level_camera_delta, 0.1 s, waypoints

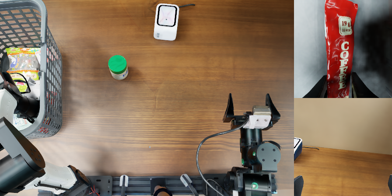R 297 704 219, 7 -1 100, 98 -17 -7, 101. L -365 862 221, 14 98 13, 99 -13 -5, 24. Camera 904, -1 95 30, 100 1 0

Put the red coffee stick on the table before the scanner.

R500500500 L502504494497500498487
